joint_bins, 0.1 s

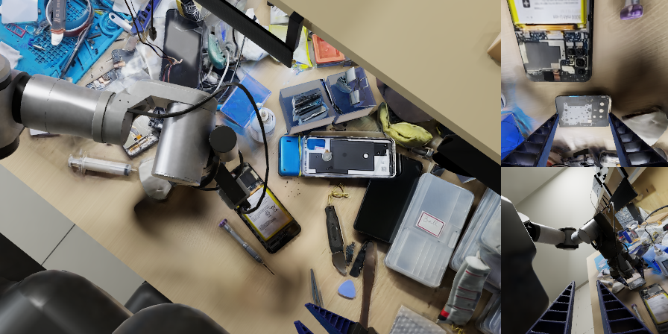R joints 16 -19 -10 -106 -123 95 -152, 185 -92 236, 15 96 23, 83 0 -55, 31. L joints -38 52 -53 -115 48 86 128, 287 194 15, 3 0 -100, -98 22 -3, 67. Camera 191 9 987, 14 11 -98, 61 -79 0

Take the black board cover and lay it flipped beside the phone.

128 128 128 128 128 128 128 79 128 128 128 128 128 128 128 156
